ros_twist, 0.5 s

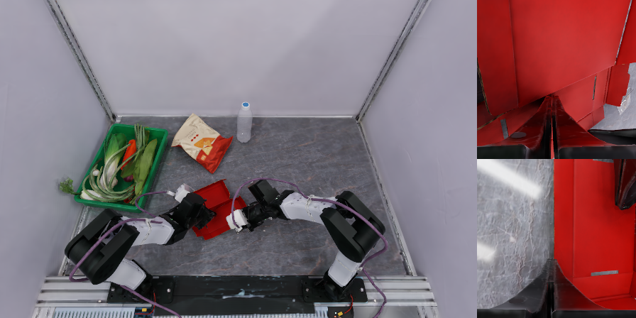R 212 -6 25, -17 72 -68, 85 46 27, 0. L 258 92 16, 65 -32 -69, 37 -66 65, 0. Camera -160 16 981, 56 -2 -83, 0 -100 2

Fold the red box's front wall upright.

right_twist: {linear: {x: 0.000, y: -0.002, z: -0.001}, angular: {x: -0.01, y: 0.00, z: 0.00}}
right_gripper: {position: 0.000}
left_twist: {linear: {x: -0.001, y: 0.001, z: 0.000}, angular: {x: 0.00, y: 0.00, z: 0.00}}
left_gripper: {position: 0.000}
